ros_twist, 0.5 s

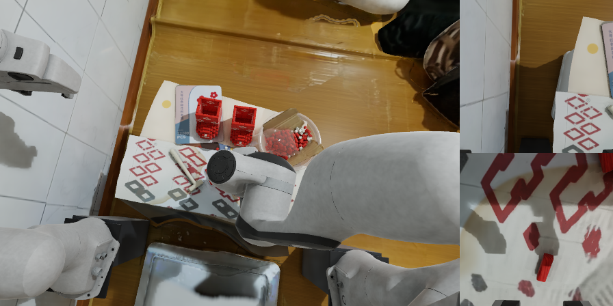R 215 -80 47, 1 -35 -94, 99 10 -3, 26. L 331 408 313, 2 -1 -100, 3 -100 1, 78. Camera 114 -10 806, 25 3 -97, 11 -99 0

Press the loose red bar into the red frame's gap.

right_twist: {linear: {x: 0.000, y: -0.002, z: -0.030}, angular: {x: 0.01, y: 0.00, z: 0.01}}
right_gripper: {position: 0.026}
left_twist: {linear: {x: 0.000, y: 0.000, z: 0.000}, angular: {x: 0.00, y: 0.00, z: 0.00}}
left_gripper: {position: 0.078}
